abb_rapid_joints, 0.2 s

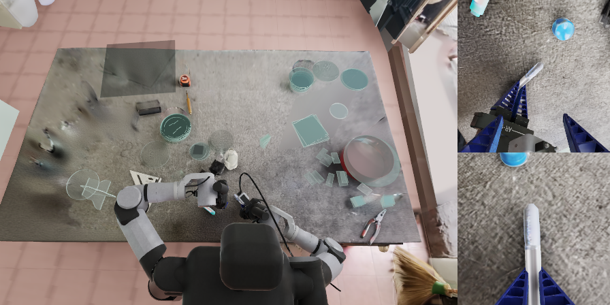R joints -20 -38 47 -122 -21 65 -71, 316 -47 15, 42 41 -81, 69 -72 0, 12. L joints -81 58 -69 -122 79 71 -83, 325 39 173, 13 -22 -97, 99 -3 14, 61. Camera 77 31 1325, 38 0 -93, 1 -100 0
T_ROB_R: MoveAbsJ [-19.7,-38.5,47.4,-122.1,-21.4,65.1,-70.8], vmax, fine, tool0;
T_ROB_R: g_MoveTo 11.8;
T_ROB_L: MoveAbsJ [-80.8,58.2,-68.7,-122.4,79.1,70.6,-82.9], vmax, fine, tool0;
T_ROB_L: g_MoveTo 61.0;

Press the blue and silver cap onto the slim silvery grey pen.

T_ROB_R: MoveAbsJ [-19.7,-38.5,47.4,-122.0,-21.4,65.0,-70.8], vmax, fine, tool0;
T_ROB_R: g_MoveTo 0.0;
T_ROB_L: MoveAbsJ [-80.8,58.1,-68.7,-122.3,79.1,70.8,-83.4], vmax, fine, tool0;
T_ROB_L: g_MoveTo 62.0;
